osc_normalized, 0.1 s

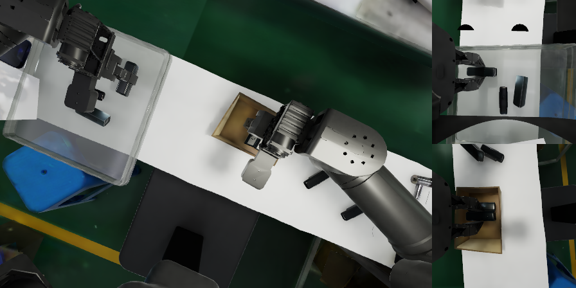R 406 -36 50, -1 0 -100, 9 100 0, 32. L 395 366 55, 1 0 -100, -3 100 0, 32. Camera 358 64 718, -5 -1 -100, 39 -92 -1

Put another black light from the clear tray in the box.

[-0.006, -0.058, 0.001, 0.000, 0.000, 0.000, 1.00, 0.000, 0.000, 0.002, 0.000, 0.000, 0.000, 1.00]
